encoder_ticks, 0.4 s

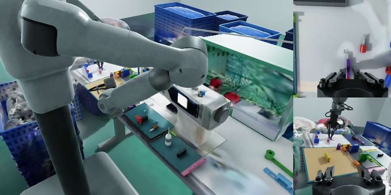R joints 11 48 -112 120 42 14 43, 318 69 123, 48 79 -37, 88 -42 23, 58. L joints 147 35 -67 -69 -24 7 44, 445 507 12, 0 5 -100, -100 -5 0, 18. Camera -124 -763 711, 50 65 -58, 80 -61 0
2172,2596,779,3409,2521,2212,2540,58,3723,2449,1287,1261,1771,2125,2550,18

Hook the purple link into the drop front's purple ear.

2172,2596,779,3409,2521,2212,2540,58,3724,2451,1286,1264,1770,2123,2549,6
